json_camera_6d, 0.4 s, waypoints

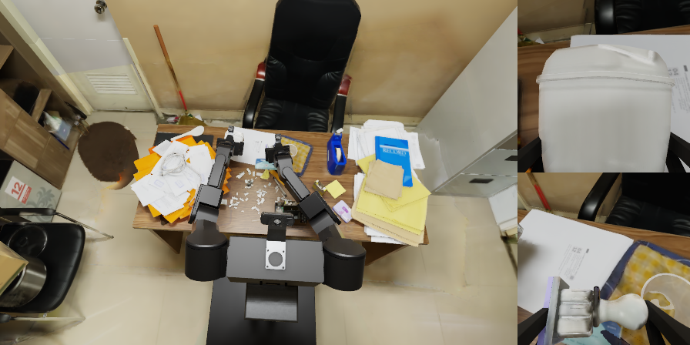R 78 -114 1419, -17 -40 90, 98 -14 13, 70. L -134 -143 1479, 12 -27 96, 98 19 -7, 86. Camera 1349, 2 -46 -89
{"right": {"position": [0.078, -0.114, 1.419], "rotation": [-0.073, -0.905, -0.420, 0.983, -0.138, 0.125], "gripper": 0.070}, "left": {"position": [-0.134, -0.143, 1.479], "rotation": [0.159, -0.946, -0.283, 0.980, 0.185, -0.069], "gripper": 0.086}}

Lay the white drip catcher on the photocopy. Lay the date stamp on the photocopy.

{"right": {"position": [0.025, -0.133, 1.507], "rotation": [-0.166, -0.897, -0.409, 0.957, -0.246, 0.152], "gripper": 0.064}, "left": {"position": [-0.134, -0.120, 1.548], "rotation": [0.163, -0.959, -0.232, 0.981, 0.184, -0.069], "gripper": 0.079}}
